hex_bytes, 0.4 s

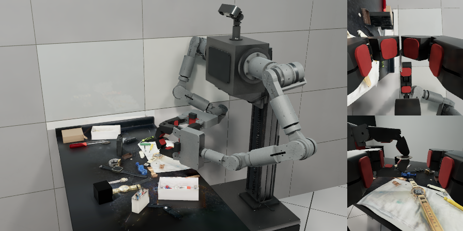R -11 723 1756, -68 0 -74, -74 1 68, 106. L -86 728 1708, -74 -1 67, 4 -100 4, 1. Camera 870, 0 34 94, 100 0 0

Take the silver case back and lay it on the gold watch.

8157F99347FC802809000800800800800800800FFF
